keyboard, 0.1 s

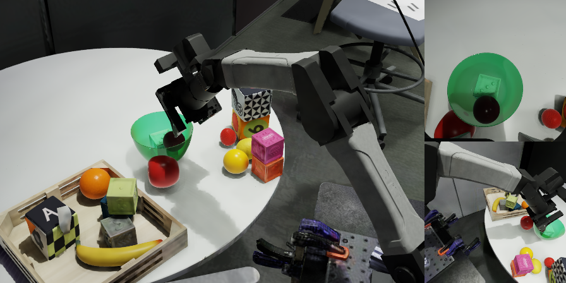R -53 688 934, -39 75 54, 77 -5 63, 66. Camera 822, 0 62 79, 100 0 0

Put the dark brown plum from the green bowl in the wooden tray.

> a3 f2
